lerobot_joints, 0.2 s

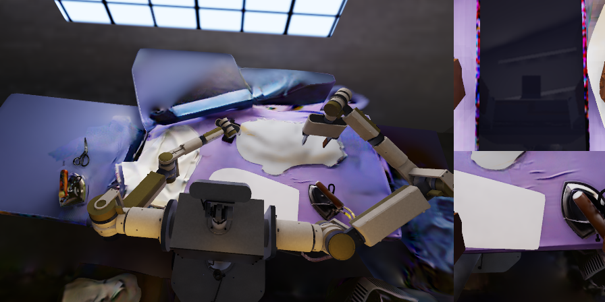R joints 28 39 -101 -67 -108 -124, 425 -381 406, -2 1 -100, -4 -100 -1, 84. L joints 21 109 -24 -60 51 -33, 716 -7 25, 44 -14 -89, -32 -95 -1, 84. Camera -168 -22 1323, 49 2 -87, 8 -100 2
{"right_j1.pos": 27.8, "right_j2.pos": 38.6, "right_j3.pos": -101.3, "right_j4.pos": -66.7, "right_j5.pos": -107.9, "right_j6.pos": -124.3, "right_grip.pos": 100, "left_j1.pos": 20.9, "left_j2.pos": 108.7, "left_j3.pos": -24.4, "left_j4.pos": -59.9, "left_j5.pos": 51.1, "left_j6.pos": -33.4, "left_grip.pos": 100}

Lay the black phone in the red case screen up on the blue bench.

{"right_j1.pos": 27.8, "right_j2.pos": 38.6, "right_j3.pos": -101.3, "right_j4.pos": -66.7, "right_j5.pos": -107.9, "right_j6.pos": -124.3, "right_grip.pos": 100, "left_j1.pos": 21.0, "left_j2.pos": 105.4, "left_j3.pos": -30.8, "left_j4.pos": -57.9, "left_j5.pos": 52.6, "left_j6.pos": -36.8, "left_grip.pos": 100}
